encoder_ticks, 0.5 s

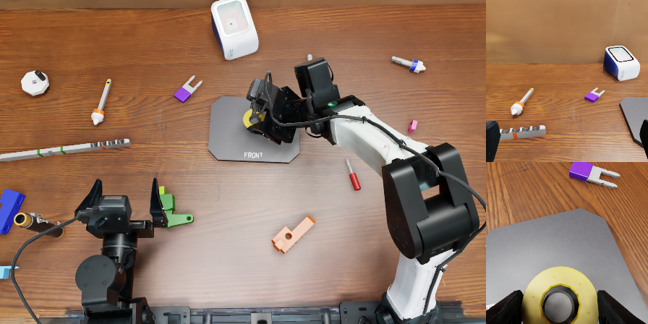R joints 19 117 74 -14 -34 -41, 421 4 66, 25 68 -69, 94 -33 1, 51. L joints 4 1 2 -6 4 0, 244 248 178, 100 -1 -9, -1 -100 -1, 98. Camera 49 44 896, 31 -1 -95, -2 -100 0
2267,3382,2894,1884,1657,1576,51,2092,2064,2068,1983,2094,2048,98

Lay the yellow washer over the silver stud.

2266,3383,2893,1878,1658,1574,11,2092,2064,2068,1983,2094,2048,98
